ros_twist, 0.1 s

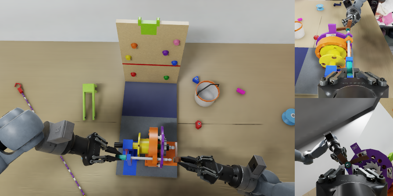R 315 -101 148, 20 95 26, 85 -3 -52, 18. L 326 88 159, -5 -70 -71, -100 5 3, 15. Camera 152 1 913, 45 0 -90, 0 -100 0

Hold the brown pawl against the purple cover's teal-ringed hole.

right_twist: {linear: {x: -0.006, y: 0.016, z: 0.002}, angular: {x: 0.03, y: -0.01, z: 0.02}}
right_gripper: {position: 0.000}
left_twist: {linear: {x: 0.000, y: 0.000, z: 0.000}, angular: {x: 0.00, y: 0.00, z: 0.00}}
left_gripper: {position: 0.000}
